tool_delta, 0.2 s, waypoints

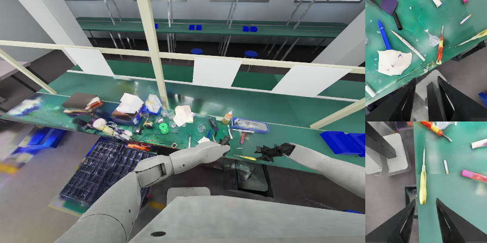R 576 818 226, -37 92 8, 21 0 98, 44. L 280 787 264, 21 95 22, 77 -3 -63, 46. Base. Camera 891, -1 83 56, 100 1 0

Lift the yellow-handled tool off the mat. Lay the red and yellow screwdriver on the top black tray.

R512495518500500500499 L508544520499499511501 B500500499
